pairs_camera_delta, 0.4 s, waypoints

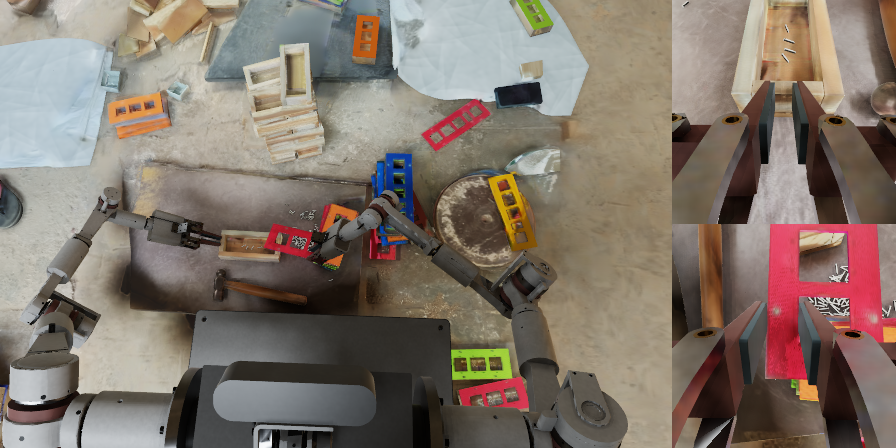R -64 83 1376, -45 30 84, 27 -85 45, 22. L -359 49 1475, 81 25 54, -5 94 -35, 12. Camera 1443, -1 -35 -94

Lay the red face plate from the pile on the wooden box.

R: position x=-99 y=+1 z=+43 rotation rx=+4.5 ry=-5.3 rz=-8.0 grip=-22 | L: position x=+0 y=+0 z=+0 grip=+1
